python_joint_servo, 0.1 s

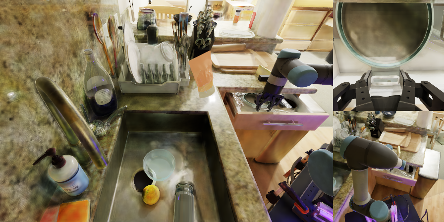R joints -221 -72 125 -138 -91 -5, 423 -192 -56, -7 4 -100, -59 -81 1, 47. Camera 209 609 502, 59 -44 -68, -58 -81 2
arm.servo_j([-3.853, -1.256, 2.184, -2.415, -1.584, -0.079])
arm.gripper.move(0.047)

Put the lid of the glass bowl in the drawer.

arm.servo_j([-3.864, -1.197, 2.270, -2.678, -1.562, -0.098])
arm.gripper.move(0.007)
